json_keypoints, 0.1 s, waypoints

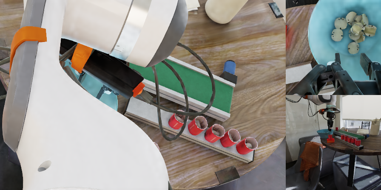R 617 -156 74, -13 8 -99, 61 79 -1, 42. Camera 298 0 711, 40 -34 -85, -14 -94 31
{"arm": {"points": [632.4, -166.4, 192.8, 598.1, -180.7, 74.7, 635.5, -131.8, 73.9]}}

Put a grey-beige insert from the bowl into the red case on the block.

{"arm": {"points": [641.9, -158.3, 174.0, 607.4, -168.1, 55.4, 645.4, -119.7, 56.3]}}
